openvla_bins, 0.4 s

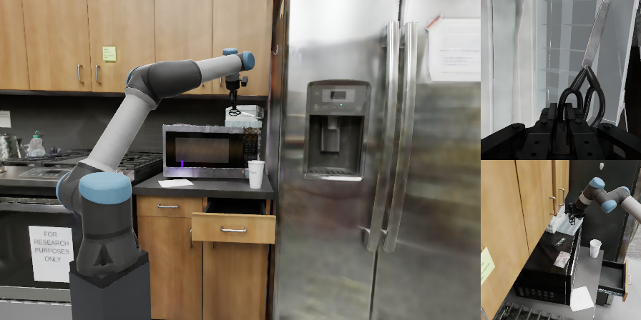R -35 -306 1319, 5 80 60, -13 60 -79, 7. Camera 300, 3 -99 -13

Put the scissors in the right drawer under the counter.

128 145 62 107 122 128 0
